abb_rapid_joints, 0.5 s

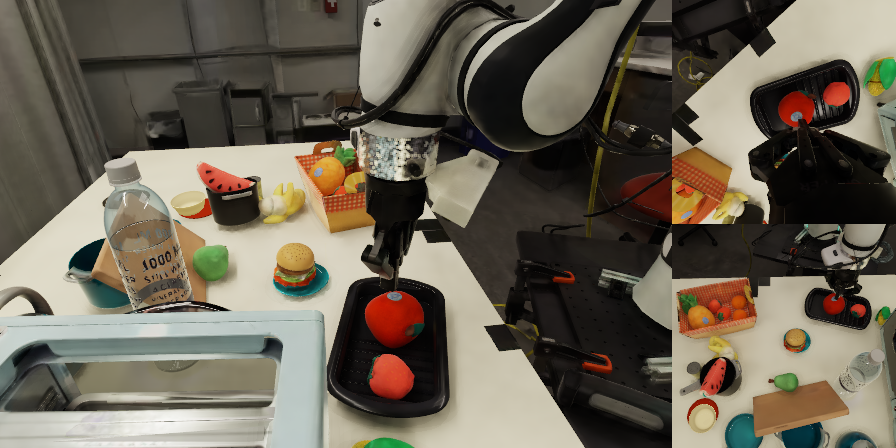R joints 8 3 10 -145 -3 149 37, 440 143 105, 1 -2 -100, 26 97 -2, 1. Camera 398 568 439, 23 -84 -50, -97 -25 -2
MoveAbsJ [7.7,3.4,10.4,-144.8,-3.4,148.6,37.0], vmax, fine, tool0;
g_MoveTo 0.6;

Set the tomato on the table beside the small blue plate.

MoveAbsJ [7.9,2.0,10.2,-144.8,-1.5,146.0,36.8], vmax, fine, tool0;
g_MoveTo 0.0;
